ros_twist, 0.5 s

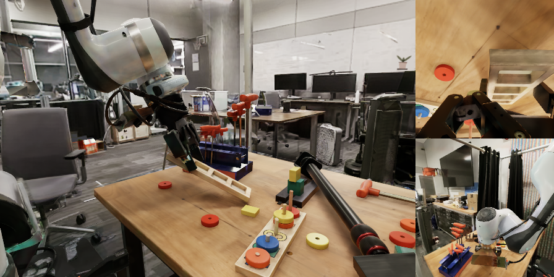R 421 162 90, 24 -31 -92, 81 59 1, 54. Camera 65 -308 277, 63 75 -21, 76 -65 -2

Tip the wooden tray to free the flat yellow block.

twist: {linear: {x: -0.024, y: 0.051, z: -0.069}, angular: {x: -0.34, y: -0.35, z: 0.52}}
gripper: {position: 0.014}
